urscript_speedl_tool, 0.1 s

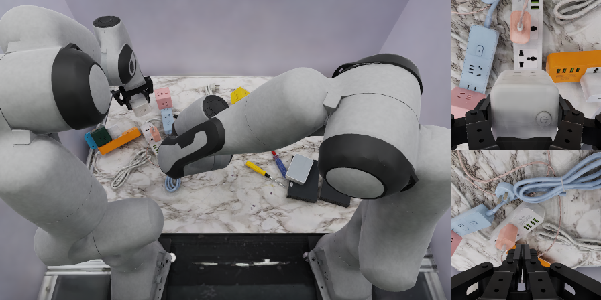R -171 781 511, -47 83 30, -35 14 -93, 1. L -308 790 664, -1 100 2, -85 0 -52, 55. Camera 949, 0 86 51, 100 0 0

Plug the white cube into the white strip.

speedl(in_tool([0.000, 0.000, 0.000, 0.00, 0.00, 0.00]), a=5) # right
rq_move(255) # right
speedl(in_tool([0.112, 0.002, 0.103, -0.02, 0.08, -0.09]), a=5) # left
rq_move(130) # left
